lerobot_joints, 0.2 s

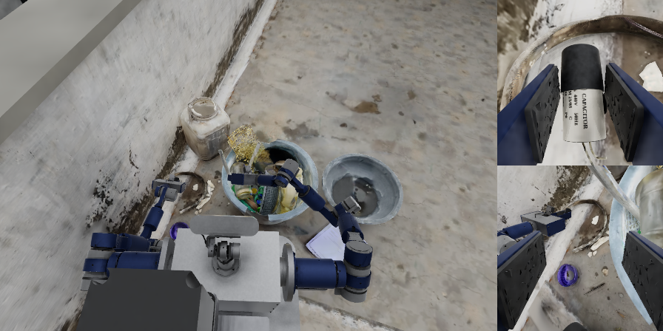R joints -45 80 44 -107 40 81 53, 445 6 451, 43 57 -70, 29 -82 -49, 54. L joints -103 -98 94 -63 13 40 -3, 600 366 104, 61 -1 -79, -10 -99 -6, 31. Camera -182 -49 1554, 53 0 -85, 3 -100 2
{"right_j1.pos": -44.6, "right_j2.pos": 79.8, "right_j3.pos": 44.0, "right_j4.pos": -107.1, "right_j5.pos": 39.7, "right_j6.pos": 81.4, "right_j7.pos": 52.9, "right_grip.pos": 63, "left_j1.pos": -102.6, "left_j2.pos": -98.3, "left_j3.pos": 93.5, "left_j4.pos": -63.4, "left_j5.pos": 12.9, "left_j6.pos": 39.8, "left_j7.pos": -3.2, "left_grip.pos": 36}

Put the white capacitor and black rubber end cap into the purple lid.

{"right_j1.pos": -44.8, "right_j2.pos": 79.9, "right_j3.pos": 43.8, "right_j4.pos": -107.0, "right_j5.pos": 39.1, "right_j6.pos": 81.6, "right_j7.pos": 53.4, "right_grip.pos": 64, "left_j1.pos": -101.3, "left_j2.pos": -97.8, "left_j3.pos": 94.4, "left_j4.pos": -64.9, "left_j5.pos": 13.2, "left_j6.pos": 39.0, "left_j7.pos": -2.8, "left_grip.pos": 23}
